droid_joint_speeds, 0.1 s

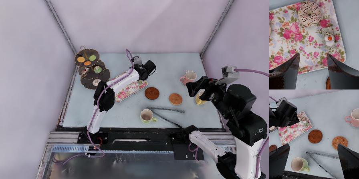R joints 25 42 93 -66 11 22, 156 -258 428, 94 20 -26, 12 -94 -31, 84. L joints -45 127 116 -57 -45 -55, 417 24 135, 69 31 -66, 35 -93 -7, 46. Camera -176 9 951, 51 2 -86, 1 -100 -2

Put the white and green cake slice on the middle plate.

[0.00, 0.00, 0.00, 0.00, 0.00, 0.00, 0.00, -0.16, 0.38, -0.08, 0.42, -0.31, -0.16, 0.46]
